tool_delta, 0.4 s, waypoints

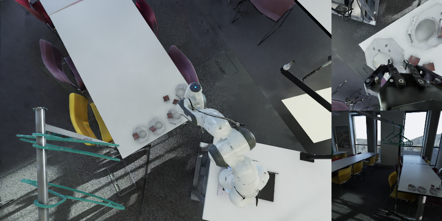R 168 1381 428, -2 100 2, -100 -2 -4, 38. Camera 1442, 0 97 26, 100 0 0

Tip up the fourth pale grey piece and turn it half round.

R474474498503501606462
